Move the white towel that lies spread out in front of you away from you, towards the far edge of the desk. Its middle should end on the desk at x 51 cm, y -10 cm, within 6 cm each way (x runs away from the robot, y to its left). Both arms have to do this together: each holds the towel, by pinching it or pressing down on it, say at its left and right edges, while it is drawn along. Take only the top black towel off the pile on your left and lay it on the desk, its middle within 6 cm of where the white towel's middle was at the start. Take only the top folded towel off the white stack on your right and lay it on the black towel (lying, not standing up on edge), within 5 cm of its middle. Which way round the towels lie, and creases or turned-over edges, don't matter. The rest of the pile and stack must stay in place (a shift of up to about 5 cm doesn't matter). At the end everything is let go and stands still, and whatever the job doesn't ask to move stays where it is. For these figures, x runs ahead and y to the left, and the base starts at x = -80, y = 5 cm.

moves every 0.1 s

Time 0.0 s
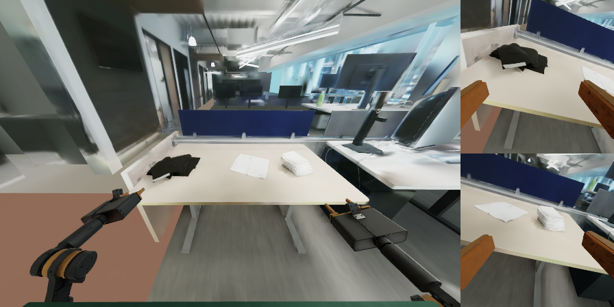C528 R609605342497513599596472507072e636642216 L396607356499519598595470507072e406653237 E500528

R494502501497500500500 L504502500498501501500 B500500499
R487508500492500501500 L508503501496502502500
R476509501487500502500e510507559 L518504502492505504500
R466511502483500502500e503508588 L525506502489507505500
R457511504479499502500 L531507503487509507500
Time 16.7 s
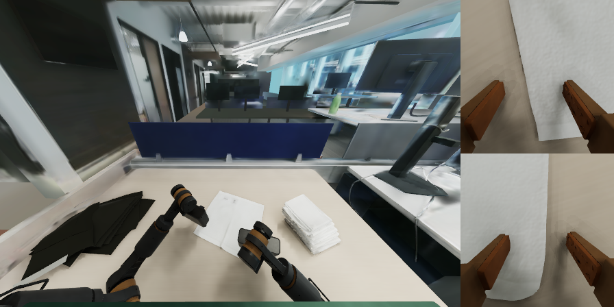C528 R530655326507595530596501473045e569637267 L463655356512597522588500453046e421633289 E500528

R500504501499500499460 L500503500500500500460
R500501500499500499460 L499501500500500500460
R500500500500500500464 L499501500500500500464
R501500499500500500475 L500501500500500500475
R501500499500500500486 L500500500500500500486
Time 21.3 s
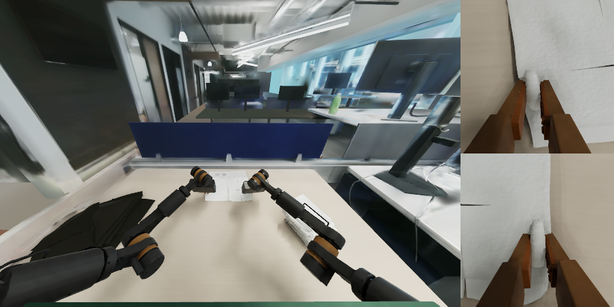C528 R535654408492588547599501514009e580610309 L464654407504590543600499493009e427611310 E500528

hold
hold
hold
hold
R500500500500500500514 L500500500500500500514
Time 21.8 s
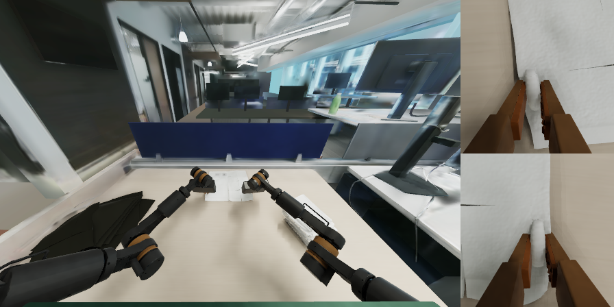C528 R536654408492588547599501514012e580610309 L464655407504590543600499493013e427612310 E500528

L500500500500500500507
R500500500500500500507 L500493499500499500512
L501487497500500500509
R500496499500500500507 L497480495500499500510
R500492498500500500507 L492474492500498500505
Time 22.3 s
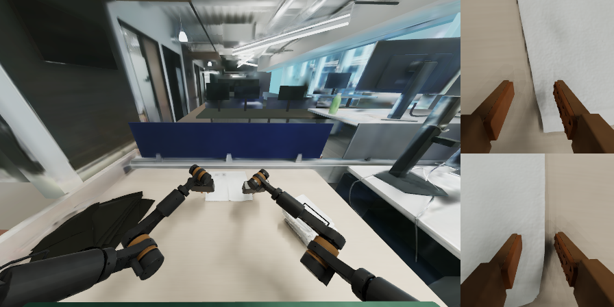C528 R536654407493588547599500514027e581610309 L462650405502591542600500494032e427612309 E500528

R499487497500500500506 L480473488500496499500
R500482497 L469475484499494499500
R502477494 L456481480498492499500
R504475490500499499500 L448486478498490499500
R509475485500498497500 L443488476499489499500
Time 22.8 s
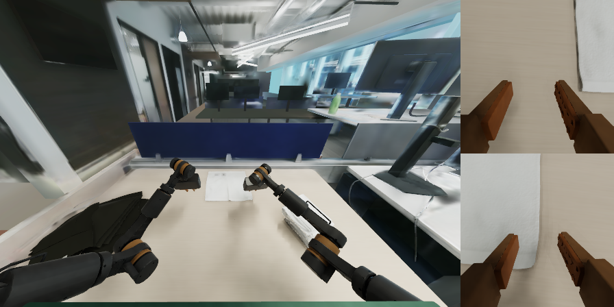C528 R537645404494588546599499515031e582610310 L443638396498592540600499506033e421616308 E500528

R513475482500497496500 L443488476499489499500
R516477477500496495500 L443488476498489499505
R519479474500496495500 L442488476498489499505
R520479474500496495500 L442487476499489500500
R520478474500495494500 L444487477499489500500
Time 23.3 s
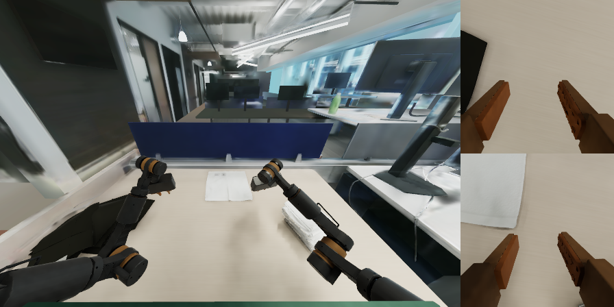C528 R548631390500589546597489522031e589613309 L409631381491593535596499528038e408622305 E500528

R520479474500495494500e519500503 L445489477498489499500
R521479473500496494500e521498504 L444489477498489499500
R522480474500496494500 L445492477499490499500
R520483474500496495500 L447495478499491499500
R520487473500496495500 L447499477499492500500
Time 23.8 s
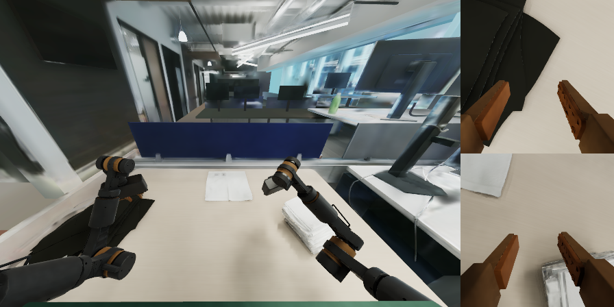C528 R559620375506589546593478530031e597613310 L379627369486594530589499545038e395623303 E500528

R519491474500496495500e520500500 L450501478499492500500
R519498473500496495500e524502499 L450503477498492499500
R521502473500496495500 L449503477499492499500
R521504472499497495500 L449503477499492500500
R520504472499497495500 L450503476499492500500
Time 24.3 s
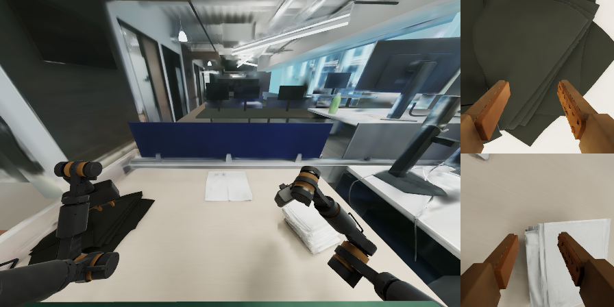C528 R570620360511588545588470536031e606616308 L352628356483595526582499558038e382624298 E500528

R517504475500497496500e521503495 L457502480499493500500
R514503479500497497500e523500497 L463502483499494500500
R511501487500498497500 L475502488499496500500
R507501492 L484501492499497500500
R503501496 L492500497
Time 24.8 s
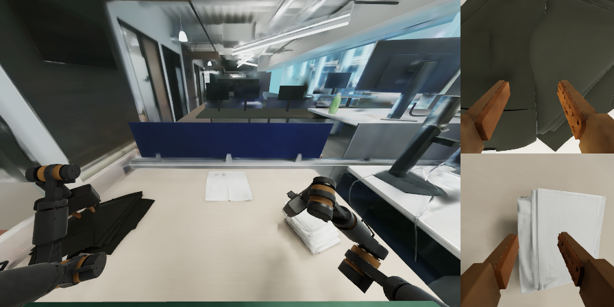C528 R575621352514588546585466540031e613617306 L338629349481596523577501564038e374624294 E500528

Re505498501
Re504497502
hold
hold
hold
R502504502 L500505500
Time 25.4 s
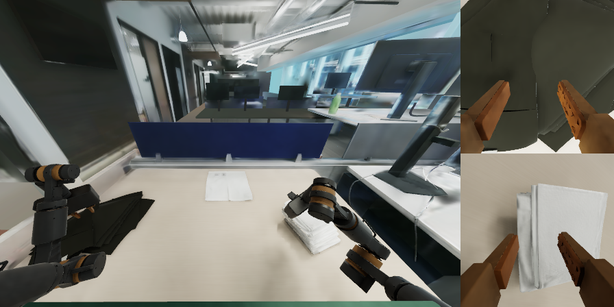C528 R576622351514588545585466540031e615617305 L337629349481595522577501564038e373624293 E500528

R504508505 L499511500
R507515508500501500500 L498519500500501500500
R510520511500502499500 L497525499
R509521508e521500494 L498525499
R505518504e518498496 L499521499499501499500
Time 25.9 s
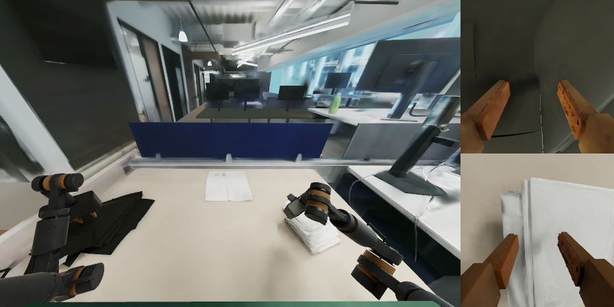C528 R579629355515588545586466538031e621618303 L336638349480595523577501564038e374628288 E500528

R504516502 L499518499
R501515500 L500516499
R500511499 L500512499
R501508499 L500508499
R501505500499501500468e506497501 L500504500500500500462
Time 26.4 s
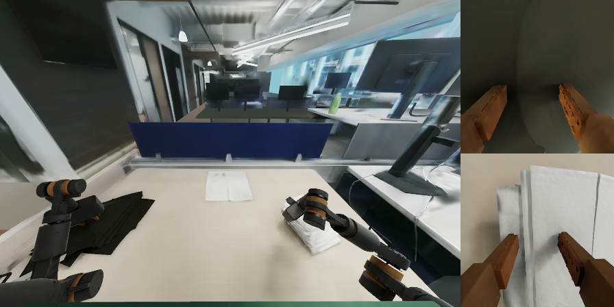C528 R579635356514587546586466538031e625620300 L336645349481596523578500563038e375631285 E500528

R501502500499501500468e505496502 L500502500500500500462
R501500501500500500477 L501501500500500500471
R500500500500500500488 L501501500500499500482
L500500499500499500492
L500500499500499500492
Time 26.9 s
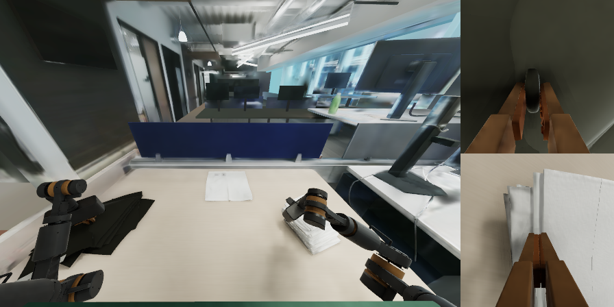C528 R579635356515588545586466538000e626619301 L336645350481595524578500562009e376631284 E500528

L500501500500500500492
hold
hold
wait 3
R500498499500500500514
R500496498500500500507
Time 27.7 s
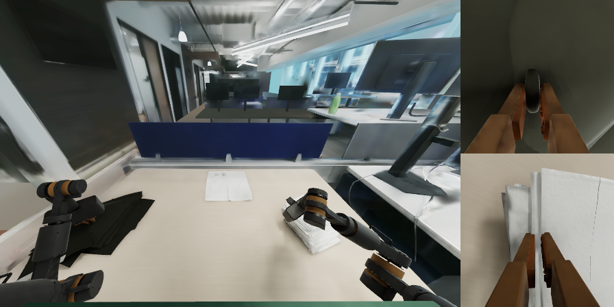C528 R580635356515588545586466538006e625619301 L336645350481595524578500562009e376631284 E500528

R498493496500500500511
R497490495500500500509
R497490495500500501517
R498491496500500501511
R498493497500500500509
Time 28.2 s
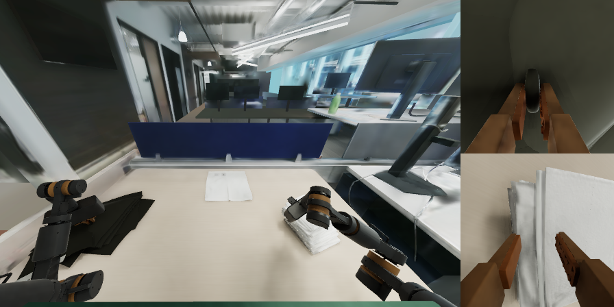C528 R579631353515588544586466538027e624618302 L336645350481595524578500563009e376631284 E500528

R498495498501500500505
R499498499e503497502
hold
hold
hold
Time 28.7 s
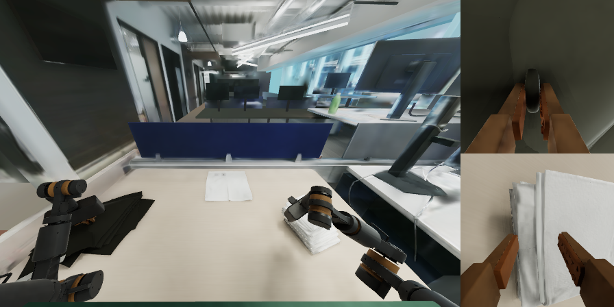C528 R579630353516588545586466537032e624617303 L336645350481595524578500563009e376631284 E500528

hold
R501502503
R502505505
R504509507499502500500
R505511510
R504511508
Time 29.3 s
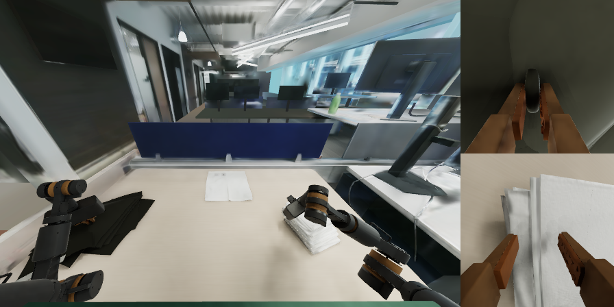C528 R580632356515588545587466536032e625617302 L336645350481595524578500563009e376631284 E500528

R503512505500501500500
R502510502
R501507501
R500503500500500499468
R500501500500500499468
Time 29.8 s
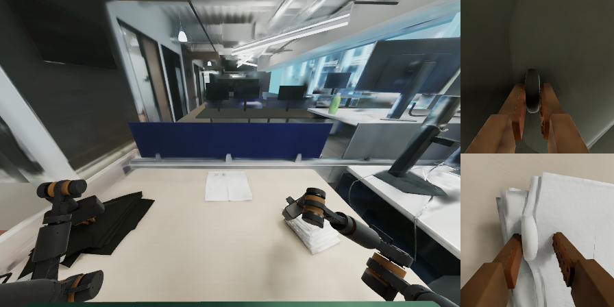C528 R580636358516588545587466535018e627618301 L336645350481595524578500563009e376631284 E500528

R500501500500500500476
R501501500500501500487
R500500500500500500492
R500500500500500500492
R500501500500500500492
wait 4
L501496501
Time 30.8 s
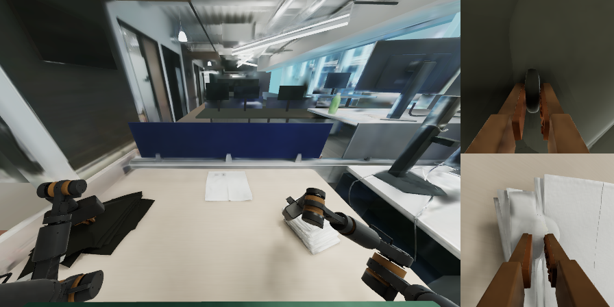C528 R580636358516588545587466535009e627618301 L336645350481595524578500563009e376631284 E500528

L503492501
L506484503
L508478505
L517478506501502500492
L524481506501504500492
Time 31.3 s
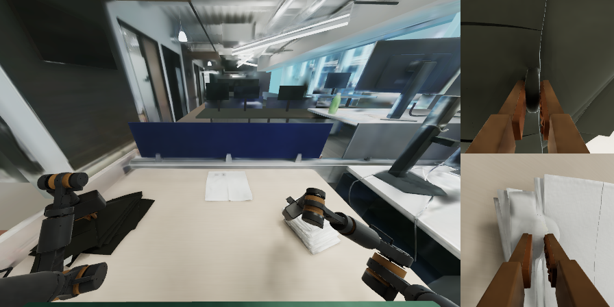C528 R580636358516588545587466535008e627618301 L342637350482596523579501561009e377628290 E500528

L535488505501507499492
L543494503502509499492
L547497501502510499492
L547498501501510499492
L548500502501511499492
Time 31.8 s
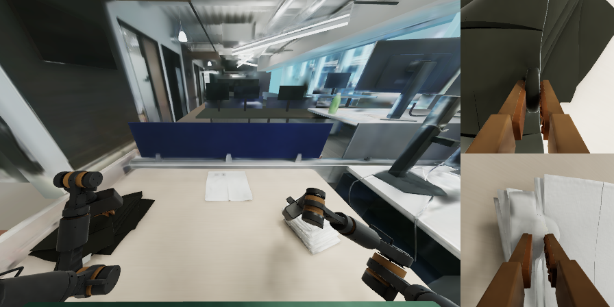C528 R580636358516588545587466535008e627618301 L362634352487595528588498548009e386630292 E500528

L549501501501511499492
L551503500501512499492
L552505501502512499492
L554507501502512499492
L555508500501513499492
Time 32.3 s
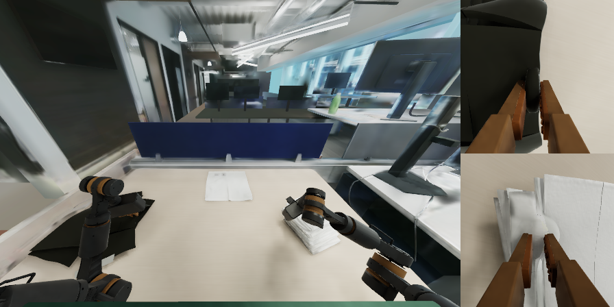C528 R580636358516588545587466535008e627618301 L389635352495595532596496528009e399634290 E500528

L555509500501513499492
L554509500502513499492
L554507500501512499492
L555506500501511499492
L554505500501509499492
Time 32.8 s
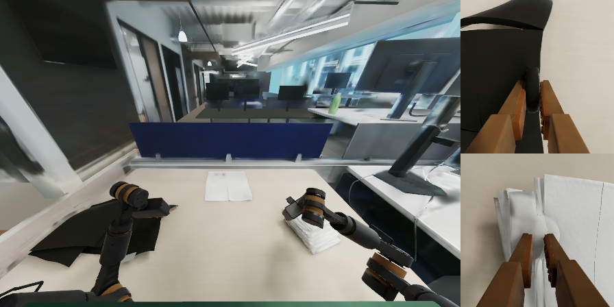C528 R580636358516588545587466535008e627618301 L421639353504594535600494503009e413637286 E500528

L555504499500507499492
L555503500501507499492
L555502500501507499492
L553502500500506500492
L553502500500506500492
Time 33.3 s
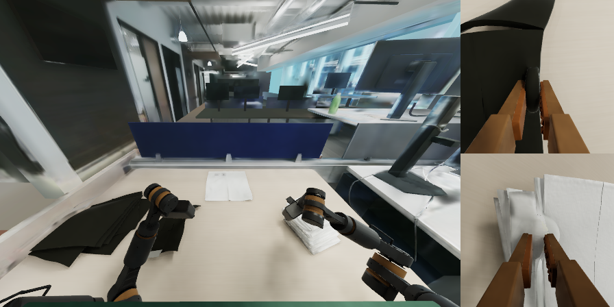C528 R580636358516588545587466535008e627618301 L450641353509593535599493491009e426635284 E500528

L555502500501506499492
L555502500501506499492
L553502499500506499492
L554502500501507499492
L554504500501508500492
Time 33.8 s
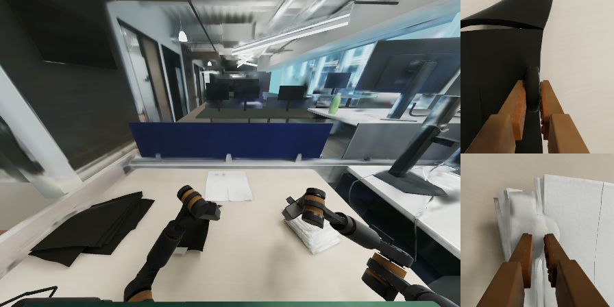C528 R580636358516588545587466535008e627618301 L477642354515592535598492480009e438632283 E500528

L553506500501508500492
L548508500501508499492
L547510499500508499492
L543511499500506500492
L540511499501504500492
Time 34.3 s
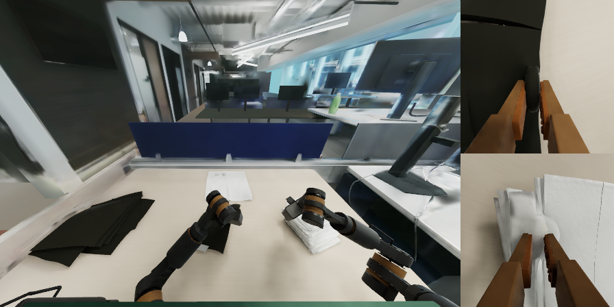C528 R580636358516588545587466535008e627618301 L505648353520592533594492466009e447627283 E500528

L538511499
L536510499500502500492
L532509500
L530508500500501500492
L522506500e514492495
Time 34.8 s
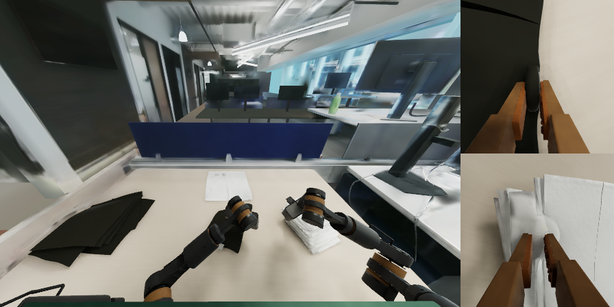C528 R580636358516588545587466535008e627618301 L522653353521592534593492463009e455622283 E500528

L513503500500501500492e511495495
L507501499
hold
hold
hold
L500500500500500499508
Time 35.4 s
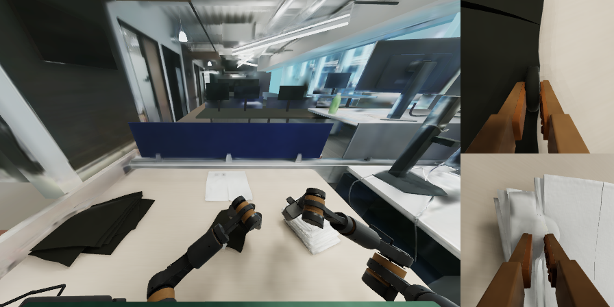C528 R580636358516588545587466535008e627618301 L525654354521592534592493462009e457620282 E500528

hold
hold
hold
hold
L500500500500500500514
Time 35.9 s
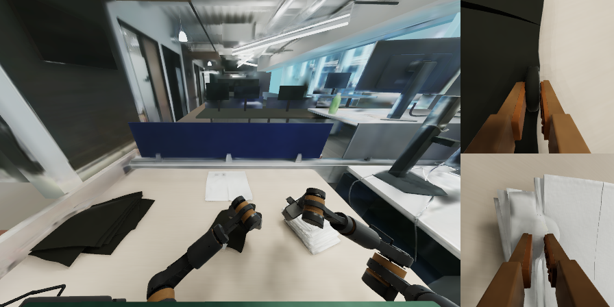C528 R580636358516588545587466535008e627618301 L525654353522592534592492462009e457620282 E500528

L500500500500500500510
R499497499 L497492500500500500514
R498494499 L493486500500500500509
R496488498 L489475500500500500507
R493482498 L486467500
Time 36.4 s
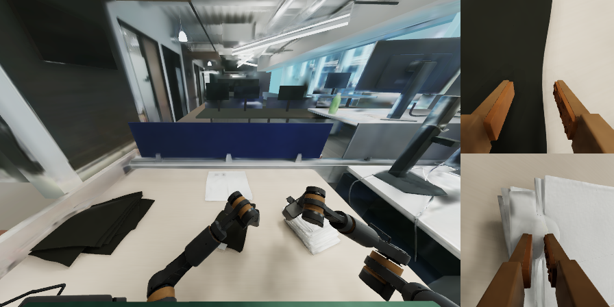C528 R580634357517588544587465535008e624617303 L521646353521592533592492463031e457620283 E500528

R488481501499503503492 L476467501501499500500
R486482503499505504492 L467468502502498500500
R483487507499508506492 L455475502503497500505
R481492510498510509492 L446479501504497500505
R479496512497512511492 L440483501504497500505
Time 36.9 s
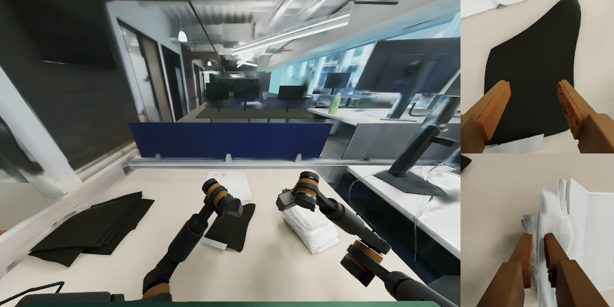C528 R571627360512591540595477523008e614614308 L499631353521590539594493466038e451623285 E500528

R477498514497513512492 L438485502504496500500
R473500513498511513492e472504501 L437485502504496501505e479512503
R471501511498510514492e472506498 L437485502504496501500e479509504
R472502509498509513492 L439485501504496500505
R472502508499507512492 L437485501504496500500
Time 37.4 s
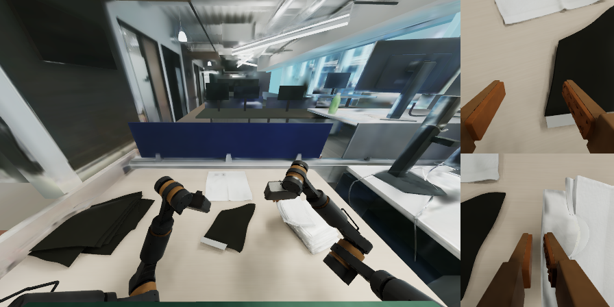C528 R559626366499593535600499505008e603615309 L468624353517588545596496472045e440628287 E500528

R480502505499505509492 L437484502504496500505
R487502503499503506492 L436483502504496500500
R494501501500502502492 L436483502505496501505
L436484502505495501500
L442485502504496500500
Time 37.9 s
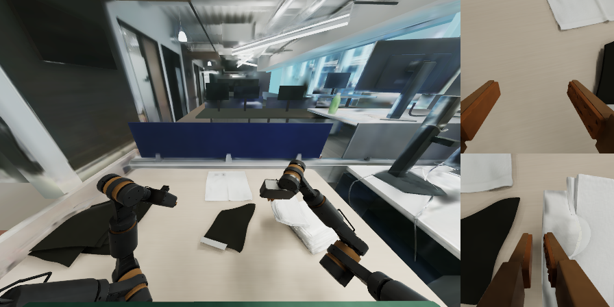C528 R552627368492593535600509499008e599616308 L434616354512584553598499479053e424629294 E500528

Re494503498 L450486502503497500500
Re494503497 L462489502503497500500
L476493501502498500500
L489498500
L497499500
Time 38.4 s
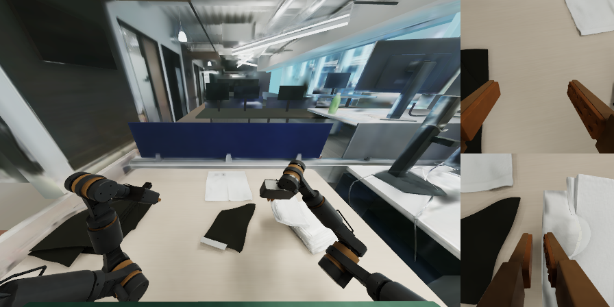C528 R552627367492593535600509500008e598616308 L417611355510582556599499483053e415628298 E500528

hold
hold
hold
hold
R494500500
R488500499500500501492
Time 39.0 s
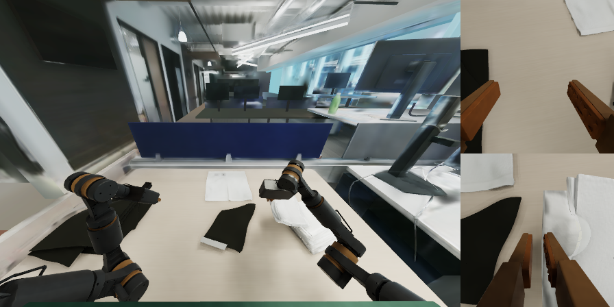C528 R551627367492593535600509499008e596616307 L417611355510582556598499483053e415628298 E500528

R477499498500500502492
R468498498500500503492
R460497497500499503492
R456498496500499503492
R454498496500500503492e465495496
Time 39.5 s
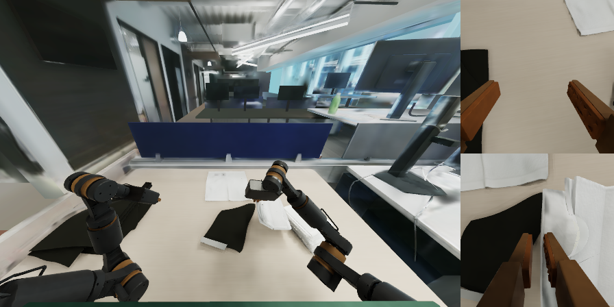C528 R532626366487593535599514500008e585614307 L417611355510582556598499483053e415628298 E500528

R456498497500500503492e465494494
R454500496500499504492
R456501497500500504492
R459505499500500504492
R461509500501500504492
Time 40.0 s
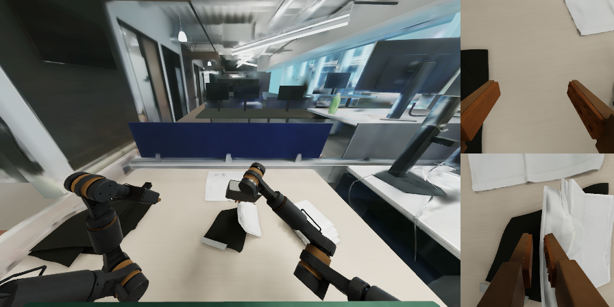C528 R509627365480591536598522500008e571612304 L417611355510582556598499483053e415628298 E500528

R465515500501500504492
R469519499501500503492e484506486
R474523499501500502492e485508485
R478525499
R482526499
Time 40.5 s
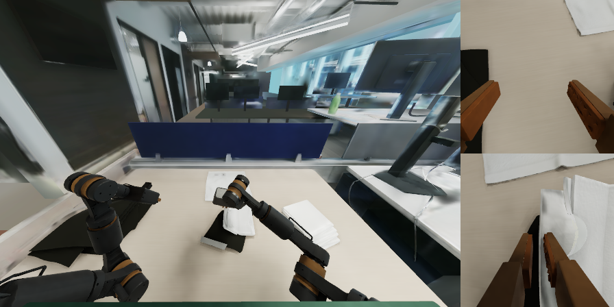C528 R494638366476589538597526500008e564614298 L417611355510582556598499483053e415628298 E500528

R485525499500500501492
R489523499
R492521499
R494515499
R496510499
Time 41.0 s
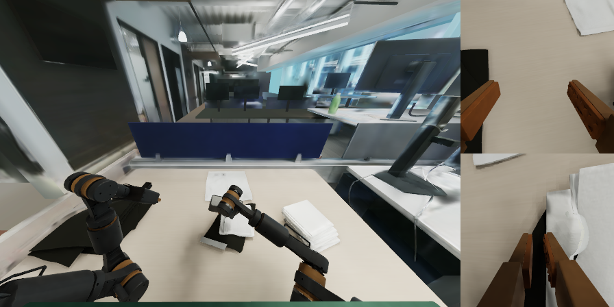C528 R489648365475589538596527500008e562616295 L417611355510582556598499483053e415628298 E500528

R498504500
hold
hold
hold
R500500500500500500507
hold
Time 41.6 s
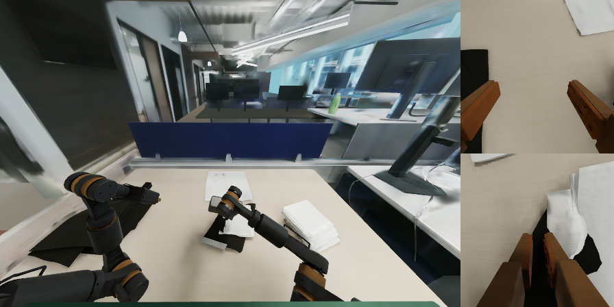C528 R489649365475589538596527500009e562616295 L417611355510582556598499483053e415628298 E500528

hold
hold
hold
R500500500500500500514
R501500500500500500510
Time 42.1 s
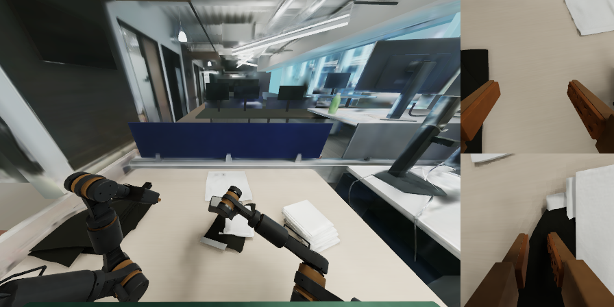C528 R489649365475589538596527500014e562616295 L417611355510582556598499483053e415628298 E500528

R503494500500500500514
R505488500500500499509
R509477500501500500507
R512469500
R521467500501500499500
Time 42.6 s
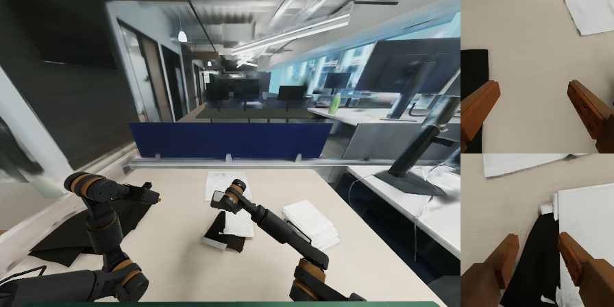C528 R492640365476589538596526500031e563615297 L417611355510582556598499483053e415628298 E500528

R529467499
R539472497502499497506
R547476496503498495506
R553479494504498494508
R557481494504499494505e523510502
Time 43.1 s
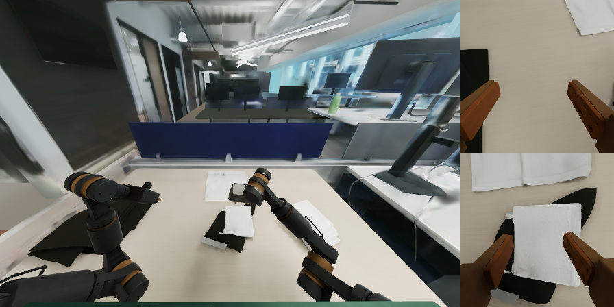C528 R515625362482589541598518503040e573616301 L417611355510582556598499483053e415628298 E500528

R558482493504499494507e523509502
R556482493504498495505
R558481494504498494507
R558481494504499494505
R552484494503499495506
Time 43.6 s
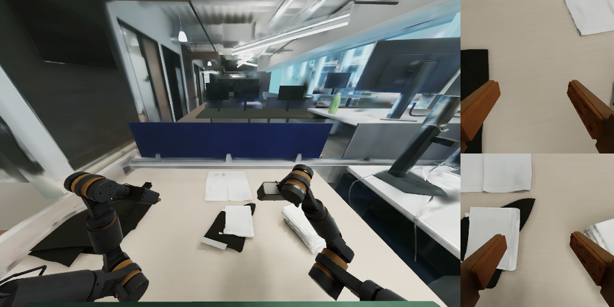C528 R546616358491588547600506507052e587619304 L417611355510582556598499483053e415628298 E500528

R546485495503499495500
R533489497503499496500
R521493498
R510497499e501501499
R503499500e497502498
